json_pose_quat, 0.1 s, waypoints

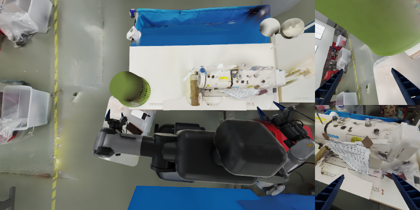R 244 -421 237, 75 29 -59, 37 -93 1, 101. L 135 590 109, 87 23 -44, -20 -66 -73, 101. Camera 156 220 1113, 6 5 -100, 7 -100 -5
{"right": {"position": [0.244, -0.421, 0.237], "rotation": [0.081, -0.876, -0.172, -0.444], "gripper": 0.101}, "left": {"position": [0.135, 0.590, 0.109], "rotation": [0.298, -0.800, 0.287, -0.434], "gripper": 0.101}}

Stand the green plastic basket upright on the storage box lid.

{"left": {"position": [0.158, 0.601, 0.057], "rotation": [0.320, -0.749, 0.338, -0.471]}}
